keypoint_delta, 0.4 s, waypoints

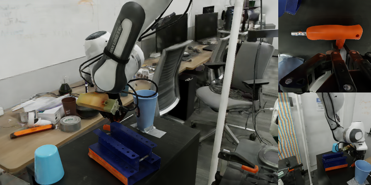R -86 454 839, 12 97 20, -89 2 45, 11. Camera 475, 0 36 93, 100 0 0

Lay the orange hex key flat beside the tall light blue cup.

R494506504516499496478499514
